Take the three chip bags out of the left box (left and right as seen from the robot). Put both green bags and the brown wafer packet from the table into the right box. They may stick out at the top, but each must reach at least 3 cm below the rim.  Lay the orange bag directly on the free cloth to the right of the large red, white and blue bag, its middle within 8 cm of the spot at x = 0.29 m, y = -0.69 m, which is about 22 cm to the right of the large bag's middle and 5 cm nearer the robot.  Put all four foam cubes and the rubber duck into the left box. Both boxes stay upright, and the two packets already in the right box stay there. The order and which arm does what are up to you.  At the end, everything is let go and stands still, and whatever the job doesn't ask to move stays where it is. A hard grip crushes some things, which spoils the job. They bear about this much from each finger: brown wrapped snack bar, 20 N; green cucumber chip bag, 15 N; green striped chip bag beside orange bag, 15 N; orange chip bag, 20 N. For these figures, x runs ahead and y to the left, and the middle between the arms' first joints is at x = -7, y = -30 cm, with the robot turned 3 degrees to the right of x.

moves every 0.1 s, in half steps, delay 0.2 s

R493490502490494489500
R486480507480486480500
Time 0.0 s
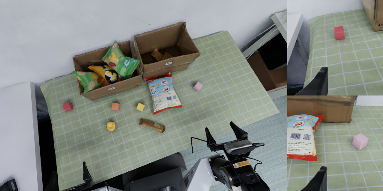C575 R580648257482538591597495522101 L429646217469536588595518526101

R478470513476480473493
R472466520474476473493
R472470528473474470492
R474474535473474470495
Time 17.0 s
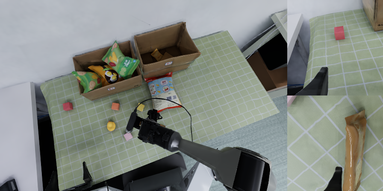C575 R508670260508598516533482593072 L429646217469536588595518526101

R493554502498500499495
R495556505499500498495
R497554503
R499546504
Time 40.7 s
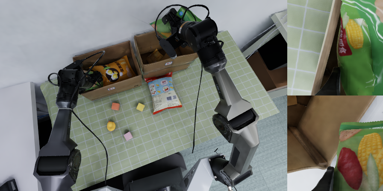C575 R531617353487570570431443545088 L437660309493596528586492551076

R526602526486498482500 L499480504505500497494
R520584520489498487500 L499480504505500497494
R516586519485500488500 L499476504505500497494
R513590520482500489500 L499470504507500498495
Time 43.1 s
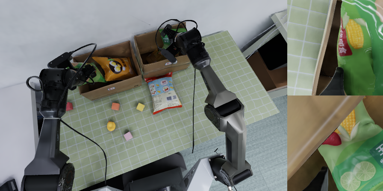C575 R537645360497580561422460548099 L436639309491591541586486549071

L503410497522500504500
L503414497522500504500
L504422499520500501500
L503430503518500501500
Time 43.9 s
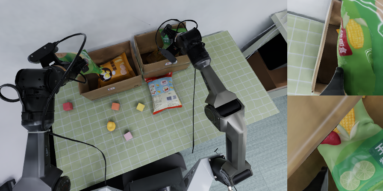C575 R537644360496579561422460548099 L436619309488583554586482547071

L502462499510500501500
L501462498510500501500
L500464500510500501500
L500466500508500502500
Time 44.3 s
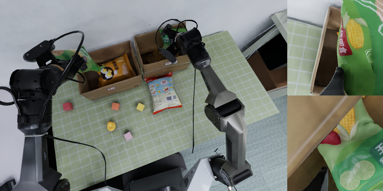C575 R537644360497579561422460548099 L437615308488581557587481546071

L500470500508500502500
L501476498506500502500
L501486498
L501486498
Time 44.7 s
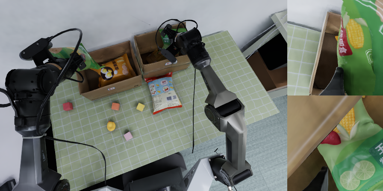C575 R537644360497579561422460548099 L437612309487580559587480545071

L501486498
L501486498
L501486498
L501490498
L500494500
hold
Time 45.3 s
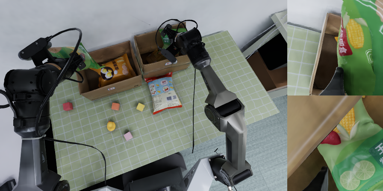C575 R537644360497579561422460548099 L437611309487579560587480545071

hold
hold
R502476486 L526500511505508503500
R502450469504500501500 L551500520513516507500
R501430457505500503500 L570502527516522510500
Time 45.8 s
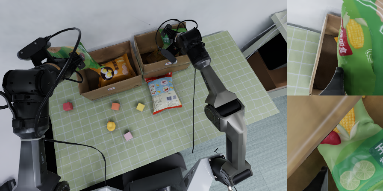C575 R537644360497579561422460548099 L437610309487579560587480545071

R500444469505500503500 L554502522512516509500
R505450464507498504500 L552502522512518509500
R514454454506498502500 L556502523513520512500
R521448445506500502500 L569504528515524514500
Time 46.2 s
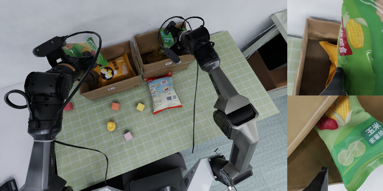C575 R539634355496578563423458547099 L447610312490574567592480535071

R514458464506500502500 L552502522512518511500
R523470460505502503500 L552502522512518509500
R534480451505504503500 L555508525512520511500
R545484439505506505500 L567510528515522514500
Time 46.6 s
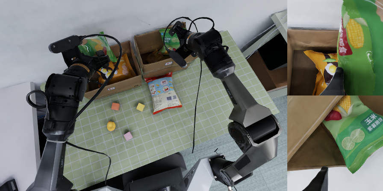C575 R542626347495576565423455546099 L457609315494568573596483524071

R535484460505504503500 L552512522510518511500
R541488461504510507500 L554514524510518511500
R548496453504516509500 L559516528511520513500
R556502442503522511500 L569514530514524516500
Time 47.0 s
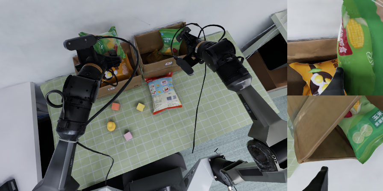C575 R548623338495574567425453547099 L466609318498562578598487513071

R539500461504518509500 L554510524512518511500
R539502461504520509500 L557508525512520511500
R546504452505524512500 L563506529513522512500
R554508446505526514500 L572504531517524515500
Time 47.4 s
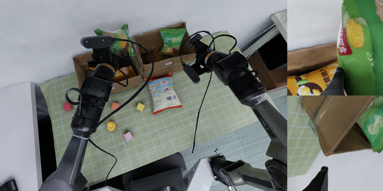C575 R556622329498573569433448553099 L476611322503557582600492501071

R558508443504528516500 L581504531519526515500
R559506441504530516500 L583504532519526515500
R555506442504530516500 L579504531517526515500
R554506444504530516500 L576516532515526514500
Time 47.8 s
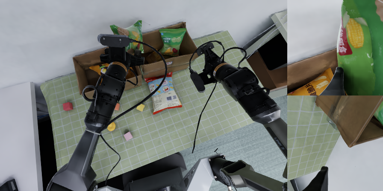C575 R564623320503571570445443561099 L487611326511551585599499488071

R556508444504528516500 L576528532512526516500
R556508442504528516500 L578536533511524513500
R556508442502528515500 L563558527503518511500
R555508442502528515500 L546574522498512508500
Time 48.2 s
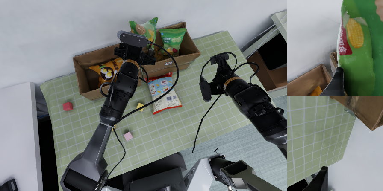C575 R574624309509570571461437567099 L499613331518545587596510474071

R555508442503530513500 L532586521494508507500
R540508459502522509500 L519562515495506503500
R545510456500522508500 L513554512493504502500
R553512448499526510500 L512550511491502502500
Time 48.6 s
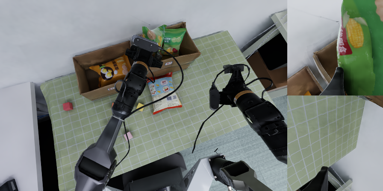C575 R582624299514568572476432569099 L506625334522548585593515468071

R557512441499528512500 L510552511489502501500
R558514437500530515500 L505552505491500502500
R559514433500532516500 L506550502493500502500
R556516436500530516500 L503540503
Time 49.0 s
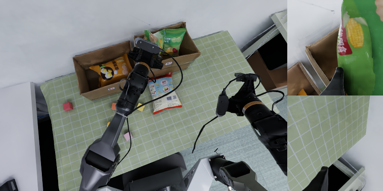C575 R590624291520568571489429570099 L508632336522551583593516466071

R557516434500530516500 L505530503
R557516432500530516500 L503524503
R554516436498530516500 L503520503
R553516433498528516500 L503516503
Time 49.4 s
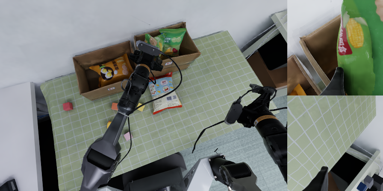C575 R600625280526568569508427568099 L508637336521553582593515466071

R550516435498526516500 L503514503
R545516439498524514500 L501512502
R528514458497516510500 L501510502
R523512467497512510500 L501510502499502498520
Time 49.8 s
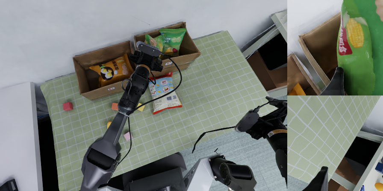C575 R610626269532569565526427564099 L508638336521553582593515466071

R523510469497512510500 L502510501499502498520
R520510472497510510500 L501510502498502499511
R512510476497506510500 L499510502
R509510482498504508500 L498508501
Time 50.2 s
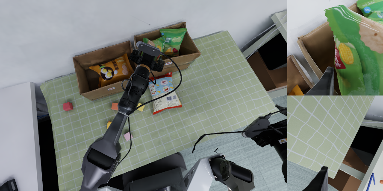C575 R615627263535569563535428560099 L509638337522552582593515466090

R506508485498504506500 L496506499
R505508487498504506500 L496502499
R505508487498504508500 L496502499
R505508487498504508500
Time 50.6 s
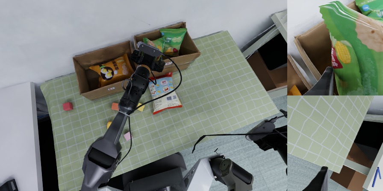C575 R618627260536570562539428558099 L509639337523553582592515465091

R503508490498502506500
R499506496
R496506499
R494506500
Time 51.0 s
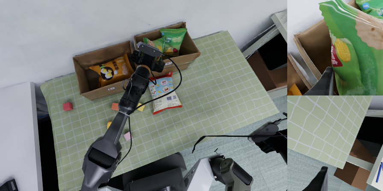C575 R619628257537570560542429557099 L509640336523553582592515465091

R494506500
R495506503
R496504501
hold
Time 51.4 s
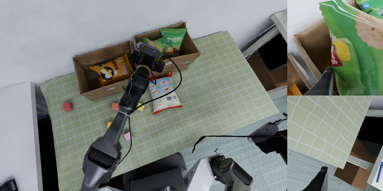C575 R619628257537571560542429557099 L509640336523553582592515465091

hold
hold
hold
hold
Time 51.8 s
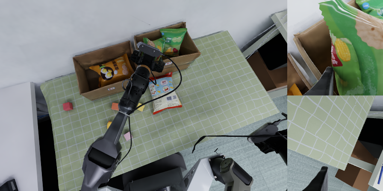C575 R618628257536571560543430557099 L509640336523553582592515465091

L492464469502500499500
L483430440505498497500
L465408427507504504500
L452394430512510509500
L440428453508520523500
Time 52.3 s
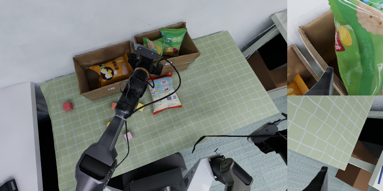C575 R619628257536571560543430557099 L506636330521555581593515465091

L428466477504524532500
L421500494499528537495
L419518500496528540495
L422522498493528542495
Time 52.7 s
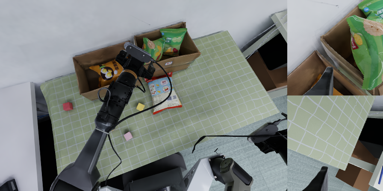C575 R619628257536571560543430557099 L496622323524554581586527457090

L424520499494528540500
L426516499496528540500
L425510501496528538500
L425510503496528538500
